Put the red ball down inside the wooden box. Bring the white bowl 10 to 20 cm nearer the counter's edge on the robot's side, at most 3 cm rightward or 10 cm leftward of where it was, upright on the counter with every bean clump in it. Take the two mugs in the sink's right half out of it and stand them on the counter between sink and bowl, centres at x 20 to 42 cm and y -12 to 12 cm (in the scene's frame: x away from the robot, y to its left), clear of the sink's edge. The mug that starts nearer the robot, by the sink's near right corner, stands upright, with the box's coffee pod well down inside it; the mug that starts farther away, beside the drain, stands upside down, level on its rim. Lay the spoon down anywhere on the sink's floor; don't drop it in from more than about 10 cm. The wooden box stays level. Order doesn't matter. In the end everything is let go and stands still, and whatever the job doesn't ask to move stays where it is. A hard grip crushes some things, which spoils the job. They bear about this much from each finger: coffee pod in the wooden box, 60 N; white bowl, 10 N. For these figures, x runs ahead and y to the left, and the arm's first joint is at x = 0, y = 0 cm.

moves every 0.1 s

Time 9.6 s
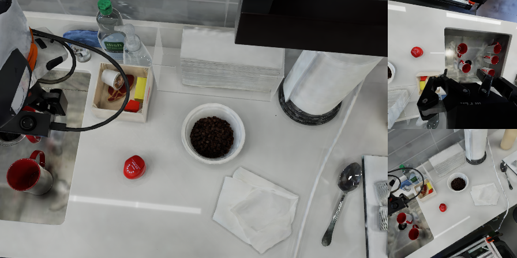C573 R418679311479597489402480508087e433567207

R507507508502495498500
R513514516503490497500
R520521523505483495500
R524525528506479493500
R526525530507476492468
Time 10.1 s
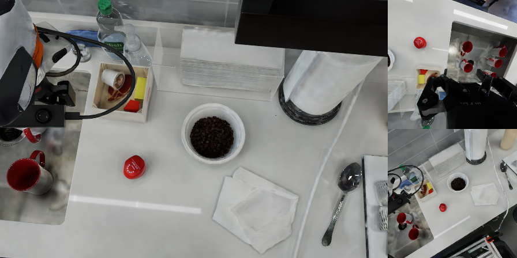C573 R421684316485599492402484492086e433567212

R526524530507475491468
R525522529507474491471
R524521529507474491481
R523520528507474492490
R523519528507474492500
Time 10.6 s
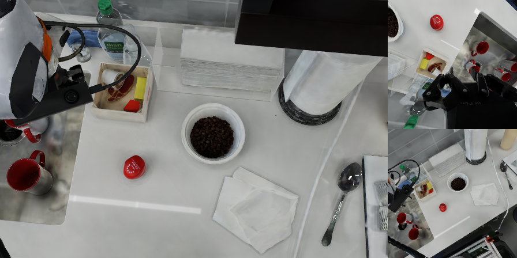C573 R428693325496600499408496461055e433569221

R524519527507473491500
R524519527508473491500
R524520527508474491500
R523520526508474492500
R524522526507474491500
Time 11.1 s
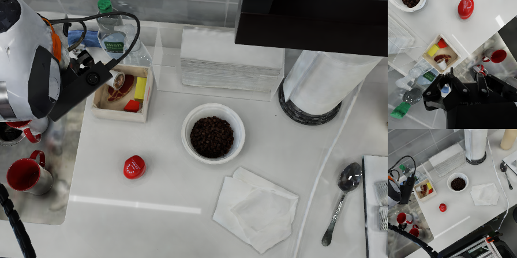C573 R434699333504600508423509436055e433571228

R524523525507474491500
R523524525507475492500
R521522523507477493500
R518519520506480494500
R516517517504485495500
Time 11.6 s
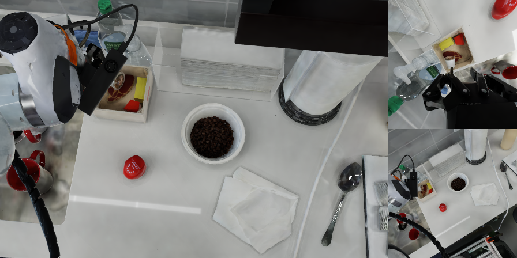C573 R441708342509598519448521418055e435575237

R513514514503488495500
R511511513503491496500
R509509512503492497500
R509508511503493497500
R509507510502494498500
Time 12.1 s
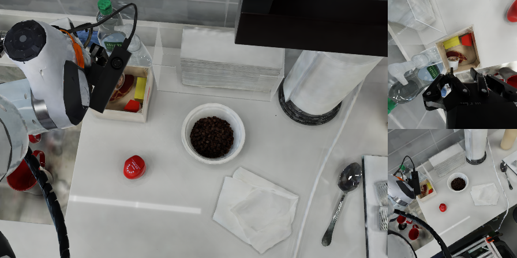C573 R443712344510597523456525414055e436577241

R509507510502494498500
R509507510502495498500
R508505509502496498500
R507503507501497498500
R506501506501497498500
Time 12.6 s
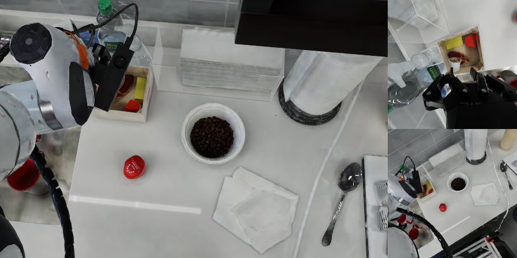C573 R444714346510597524459526412055e436578243

R505499505
R505499504
R505499504
R504499503
R503500502
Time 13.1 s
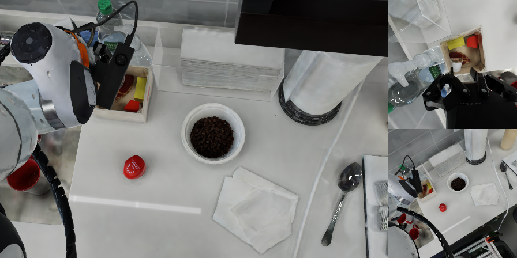C573 R445714347511596525462527412055e436579244

R502500501
R501501501
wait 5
R501505502500501500500
R502510505
R504515507500502500500
R504518509
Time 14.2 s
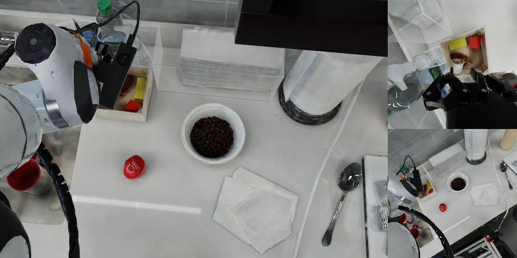C573 R446716348511596525462528412055e437580245

R504519508
R503518508
R501513506
R500511505
R500509504
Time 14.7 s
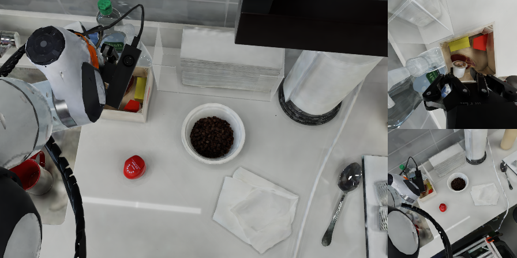C573 R447722350511596525462527411055e437583251

R500509504
R500509504
R500510504
R500510504
R499508504
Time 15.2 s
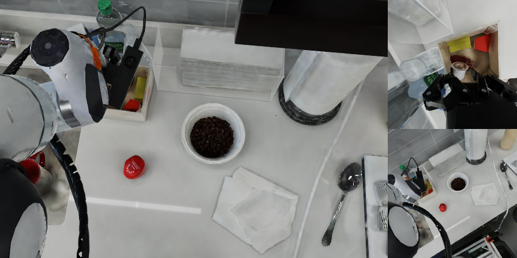C573 R448725351511596525462527411055e438585253

R499505503
R498502502
R498500502
R498500501
R498500501
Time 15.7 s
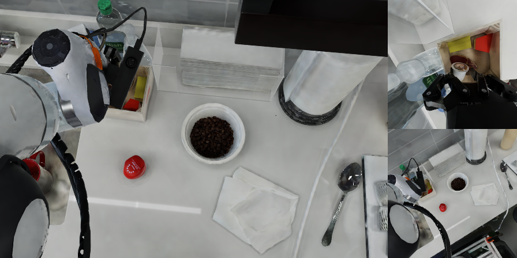C573 R448727351511596525462527412055e438586254

R498500501
R498500501500502500460
R498500500500501500460
R499500500500501500460
R500501499500500500460
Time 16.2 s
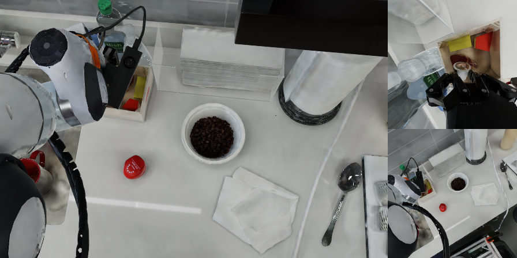C573 R447726352512596525460528413035e437586254

R501501498500500500464
R501501498500500500464
R501501498500500500464
R501501498
R500501498
R500501498
R500501498
R500501498
R500501498
R500501498
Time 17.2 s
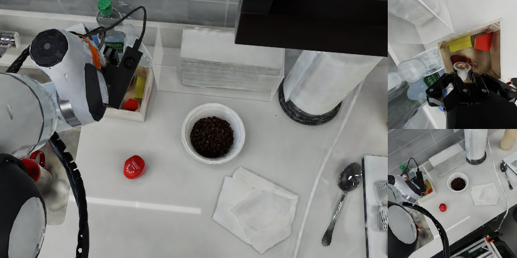C573 R448726352512596526460528413035e437586253

R500501498
R500501498
R500501498
R500501498
R500501498
R500501498
R500501498
hold
R502488495
R505476492
R507460487
R509444484
R502438478499502501490
R493439472498504502490
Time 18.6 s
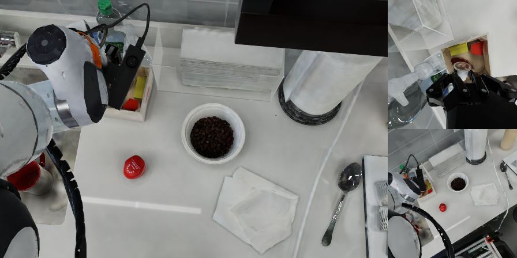C573 R451717348513596525458528414035e438581247

R480452466498507504490
R470465462497509505490
R464479461497512505490
R460488462497513505490
R459494465497514505490
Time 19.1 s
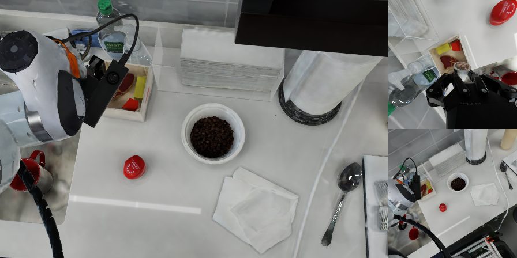C573 R443710336512597520448523418035e435574235

R460497468497514505490
R461499470498514504490
R462500472498514504490
R462501473498514504490
R463501474498513504490
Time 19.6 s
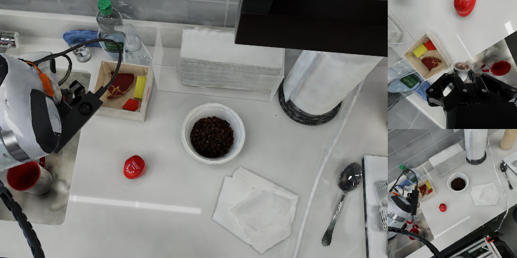C573 R429715324510599514434517427035e432573232

R463502475498513504490
R462503476498513504490
R462503477498514504490
R461504478499514504490
R460506478499514504490
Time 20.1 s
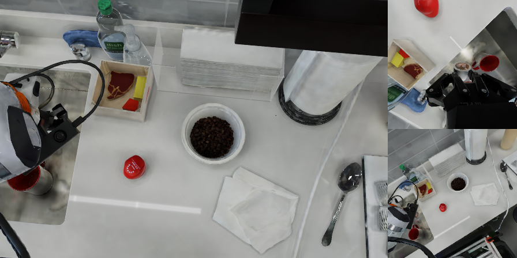C573 R415722312508599507421511439035e429573231

R460507479499514505490
R459509480499514505490
R460511481499513505490
R460513482499513505490
R459515483499513505490
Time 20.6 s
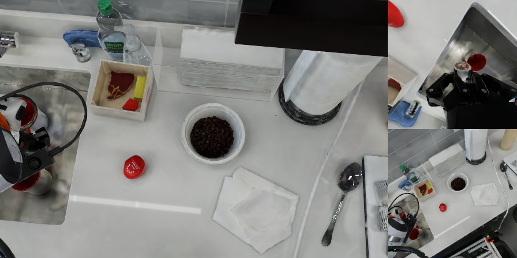C573 R403728301506600503412507452035e425573232

R469509491500510504490
R471509492500509504490
R474508494500509504490
R474508494500508504490
R478505498500506503490
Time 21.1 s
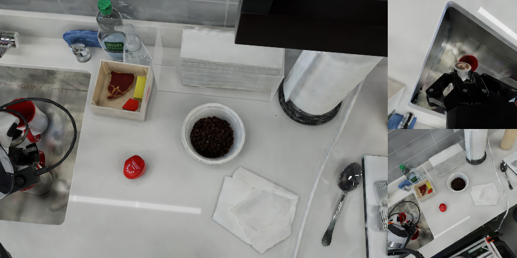C573 R396733295504600501408504461035e423575235

R480505499500505503490
R483504501500505503490
R484504502501504503490
R484504503501504503490
R484503503501503503490
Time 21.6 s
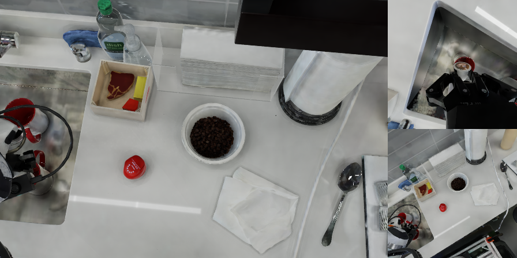C573 R392737292502600500406502465035e420577238

R485503503501503502490
R486502504501503502490
R486501504501503502490
R489499506501502502490
R491498508
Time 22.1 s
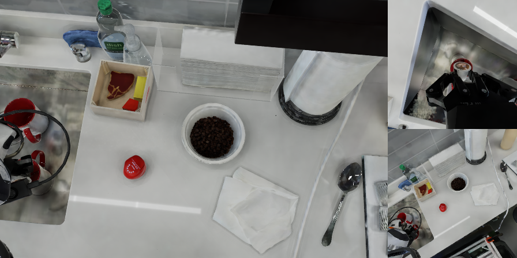C573 R390739290502600499405501467035e419578240

R493496509
R493495510
R493495510
R493495510
R493495509
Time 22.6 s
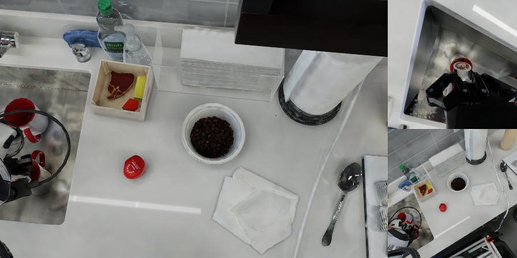C573 R389739291501600500405501469035e419578240

R494496506
R496497503
R498499501
hold
hold
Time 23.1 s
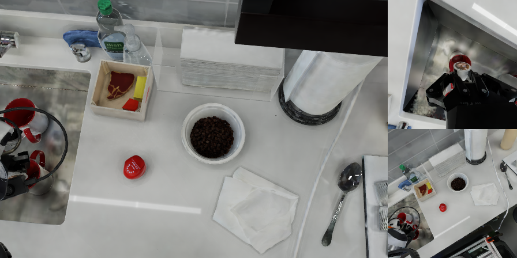C573 R387738293500600501405500469035e419578240

R502500499
R501500499
R501500499
R501500499
R501500499
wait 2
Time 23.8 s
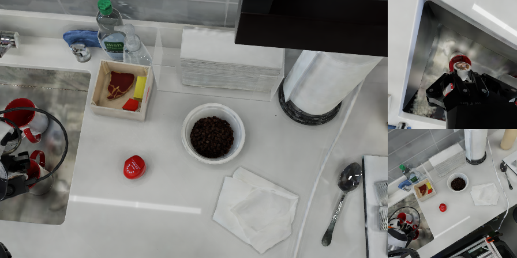C573 R388738292500600500405500468035e418578241

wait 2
R499511500
R498522500
R498532501
R498537503
R499533504
R499530505
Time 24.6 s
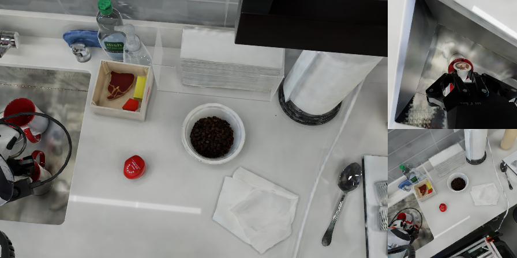C573 R387746291500600498405500468035e415583247

R499525505
R499522505
R499519505
R499514504
R499513504
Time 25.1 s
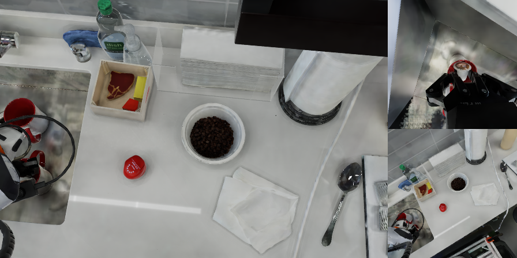C573 R387752291500600498405500468035e413587251

R499513504
R500513504
R500514503
R500511503
R500508503
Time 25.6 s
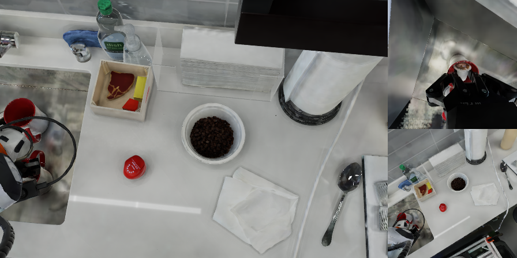C573 R387755292500600498405500468035e411590253

R500506503
R500504503
R500504503502501500514
R500504502502501500510
R500503501501501500510
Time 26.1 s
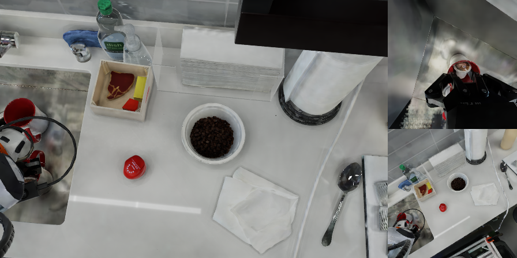C573 R387756292500600500405500469043e410591254

hold
hold
hold
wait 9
R500488499
R500476499
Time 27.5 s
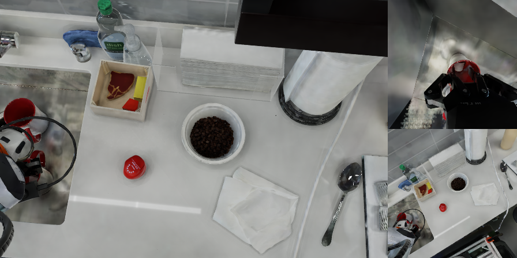C573 R387756293500600500405500469045e410590254

R500463499
R501452497
R512451497499500501494
R522454498498500503494
R534472499497499505500
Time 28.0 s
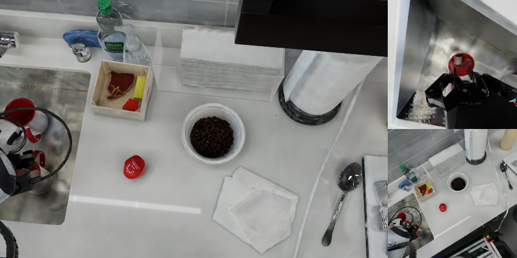C573 R388744296498600501405499469039e417583247

R540489500497499506500
R532499498497499505500
R518511495497499503500
R503518494498499502500
R494520494
